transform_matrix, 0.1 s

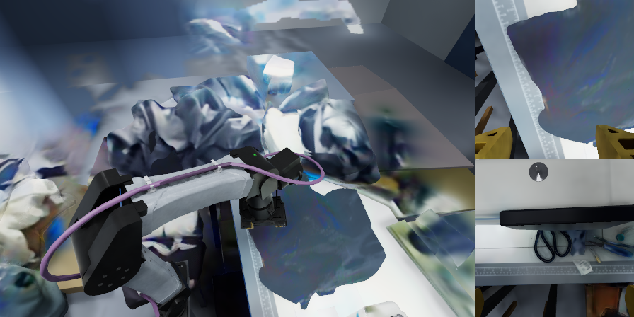R 272 -201 321, 47 1 -88, -1 -100 -2, 93. L 251 280 139, 18 6 -98, 97 -19 16, 53. Camera 135 -2 701, 11 67 -73, 99 -17 0
right matrix: 0.883 -0.008 0.470 0.272 -0.017 -1.000 0.013 -0.201 0.470 -0.019 -0.882 0.321; gripper: 0.093
left matrix: 0.177 0.968 0.177 0.251 0.980 -0.190 0.057 0.280 0.089 0.163 -0.983 0.139; gripper: 0.053

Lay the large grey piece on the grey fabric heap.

left matrix: 0.004 0.992 0.130 0.244 0.999 -0.009 0.036 0.291 0.036 0.130 -0.991 0.105; gripper: 0.052
